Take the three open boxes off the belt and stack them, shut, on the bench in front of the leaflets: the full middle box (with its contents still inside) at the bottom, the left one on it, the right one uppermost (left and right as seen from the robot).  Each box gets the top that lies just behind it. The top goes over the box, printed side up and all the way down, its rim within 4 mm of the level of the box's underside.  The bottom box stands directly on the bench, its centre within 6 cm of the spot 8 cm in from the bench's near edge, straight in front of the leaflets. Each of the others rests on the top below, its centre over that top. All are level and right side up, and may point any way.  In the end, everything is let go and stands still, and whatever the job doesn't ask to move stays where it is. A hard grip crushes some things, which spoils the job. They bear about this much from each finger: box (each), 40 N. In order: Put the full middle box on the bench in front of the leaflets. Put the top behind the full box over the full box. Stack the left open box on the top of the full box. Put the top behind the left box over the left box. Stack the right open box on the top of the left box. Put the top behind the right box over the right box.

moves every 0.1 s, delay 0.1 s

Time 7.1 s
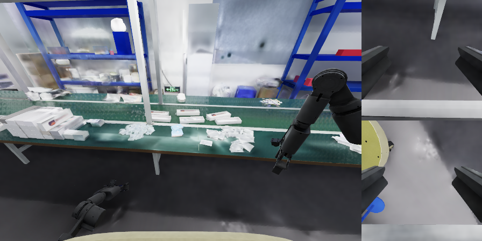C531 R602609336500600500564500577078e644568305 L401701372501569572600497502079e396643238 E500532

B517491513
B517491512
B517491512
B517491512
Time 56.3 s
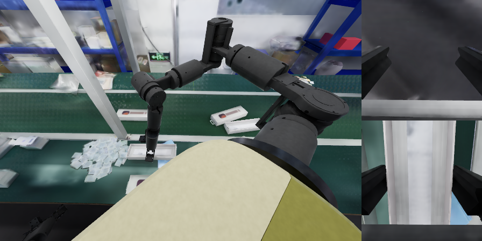C548 R466639315479598502504499600067e527546368 L335697267451569554572497569079e422638165 E458549

R511498447501500503500e469504476
R511498453500499503500e473504478
R511497460500499503500e478504480
R509497468499500503500e482503483
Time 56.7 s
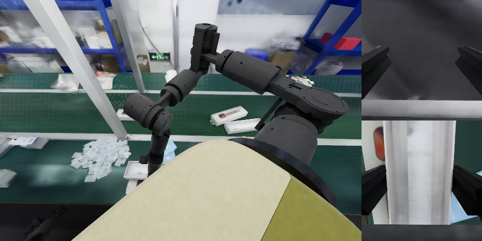C548 R470638295475597503505499600067e516548359 L335697267451569554572497569079e422638165 E458549

R507498477e488502488
R504499487500500501500e493501492
R502499495e497501497
hold
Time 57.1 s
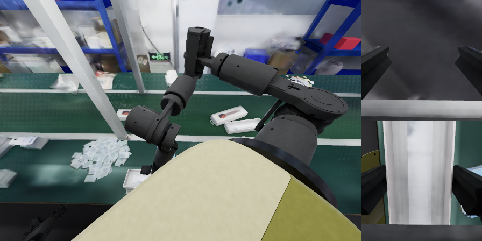C548 R472637288473596502505499600067e511549354 L335697267451569554572497569079e422638165 E458549

hold
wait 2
R499505500
R498509500
R499508500
